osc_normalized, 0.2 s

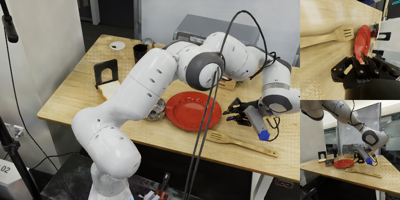R 529 -270 67, 10 75 -65, 11 64 76, 28. Camera -472 -346 1034, 67 29 -68, 40 -92 0

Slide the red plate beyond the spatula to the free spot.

[0.001, 0.000, -0.006, 0.000, 0.000, 0.000, 0.35]
